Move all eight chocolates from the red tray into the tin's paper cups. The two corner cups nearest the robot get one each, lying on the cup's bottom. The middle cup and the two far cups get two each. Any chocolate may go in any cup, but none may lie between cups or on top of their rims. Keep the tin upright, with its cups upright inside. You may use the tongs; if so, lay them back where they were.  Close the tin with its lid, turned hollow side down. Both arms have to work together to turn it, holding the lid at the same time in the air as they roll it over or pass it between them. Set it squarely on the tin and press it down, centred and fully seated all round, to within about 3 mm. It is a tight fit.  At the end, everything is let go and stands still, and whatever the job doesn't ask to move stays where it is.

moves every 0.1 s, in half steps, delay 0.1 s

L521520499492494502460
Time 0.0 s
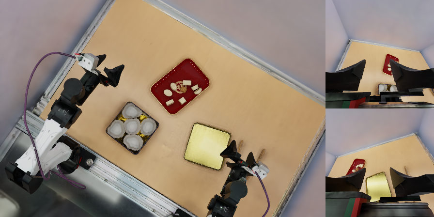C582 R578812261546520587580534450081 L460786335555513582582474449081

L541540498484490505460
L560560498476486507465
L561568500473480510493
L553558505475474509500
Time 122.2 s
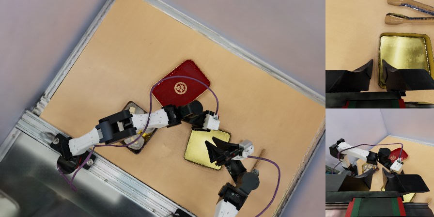C582 R546804267449503586577545544031 L558866284584549477474498403032

L516506488500508496500
L513504487500508496500
L510506486501508497500
L508506486501508497500
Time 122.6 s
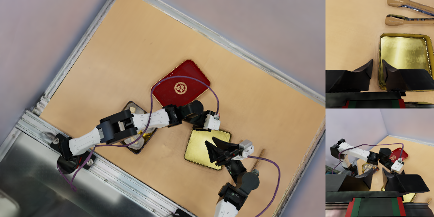C582 R546804267449503586577546544031 L559866284584548476474498403032

L509506488501508497500
L509504488501508497500
L509504488499508498500
L504506488
L501506490
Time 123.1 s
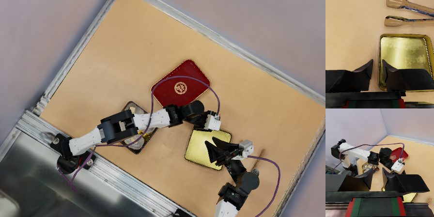C582 R546804267449503586577546544031 L560866283585547475472499404032

L498506492
L495506496
L496506498
L496506498
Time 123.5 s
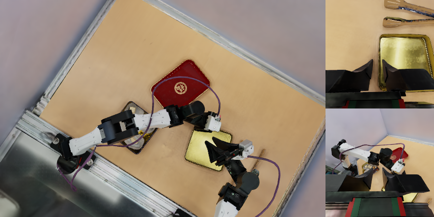C582 R546804267449503586577546544031 L560866282585546473470499405032

L494506499
L496506500
L496504500
L496504500
L496504500
L496504500
L496506500
R500498500500500500521 L497504499499498503467
R500500500500500500520 L497504499499498503467
R500498500500500500516 L497504502501498502478
R500498500 L497506507
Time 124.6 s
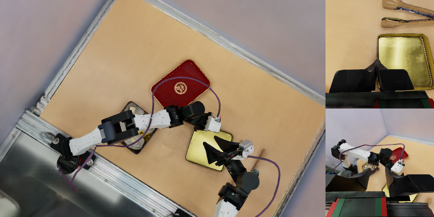C582 R546804267449503586577546544051 L560866281584546472469498405002

R500500500 L497506507
L497504507
L497504507
L497504507
L497504507
L496504505
L494484506502498499498
L491462508503498498498
L479436515510502486499
L469412522519506477498
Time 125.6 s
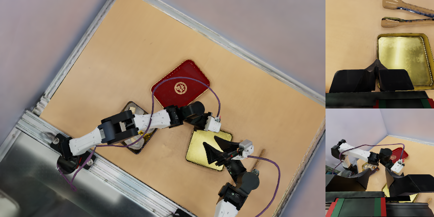C582 R546805267449503586577546544051 L560866282584547472469499405002

L475406520521506473498
L483380529525510461498
L492356536531512451498
L503360531528512450498
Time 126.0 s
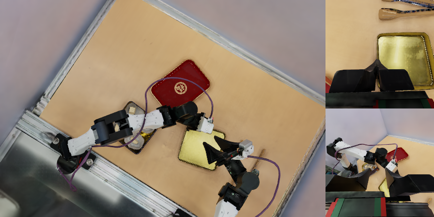C582 R546805267449503586577546544051 L551865283583549474469504405002

L511358526526514451498
L512346523526516444498
L498334523530520439498
L500342519526518444498
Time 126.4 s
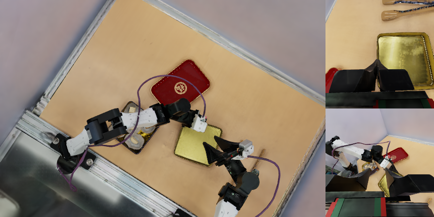C582 R546805267449503586577546544051 L547859287587544477467514407002

L517352516522516449498
L522358510520516452498
L504356510522518449498
L485340518528520443498
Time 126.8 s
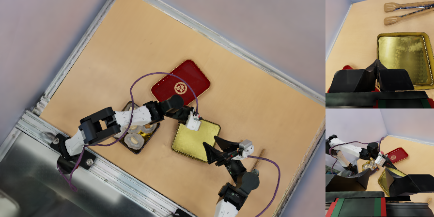C582 R546805267449503586577546544051 L545853290590538477467524409002

L492342517527520445498
L507350515522516449498
L513360506522516451498
L494360506525518449498
